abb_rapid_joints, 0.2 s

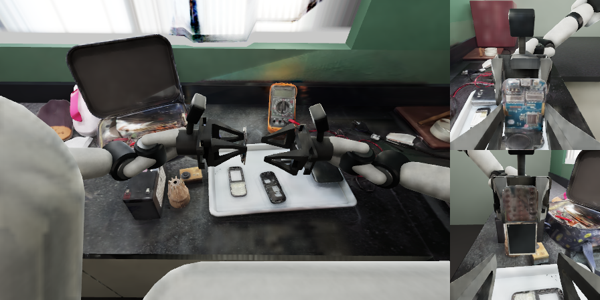R joints -25 67 -51 -113 51 -26 -53, 416 -41 163, 1 100 -1, 100 -1 1, 57. L joints -50 61 -79 -104 60 -35 -49, 411 21 187, 0 -100 -1, -100 0 1, 38. Torso joints 688. Base. Camera 66 59 523, 69 -1 -72, 0 -100 1
T_ROB_R: MoveAbsJ [-25.4,66.8,-51.3,-112.6,50.7,-26.2,-52.8], vmax, fine, tool0;
T_ROB_R: g_MoveTo 57.2;
T_ROB_L: MoveAbsJ [-50.4,61.4,-78.7,-103.7,59.7,-34.8,-48.9], vmax, fine, tool0;
T_ROB_L: g_MoveTo 37.5;
Set_torso [688.1];
Set_base [0.0,0.0,0.0];

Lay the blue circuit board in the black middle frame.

T_ROB_R: MoveAbsJ [-25.4,66.2,-51.5,-112.7,50.3,-25.8,-52.3], vmax, fine, tool0;
T_ROB_R: g_MoveTo 58.6;
T_ROB_L: g_MoveTo 33.3;
